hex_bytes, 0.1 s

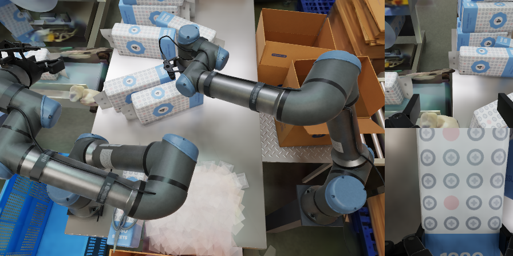R -34 967 689, -6 100 -2, -38 -1 93, 74. L -483 667 591, 4 52 85, 100 1 -5, 88. Camera 1415, -1 90 44, 100 1 0

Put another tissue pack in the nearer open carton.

8008008008008008009D7800800800800800800000
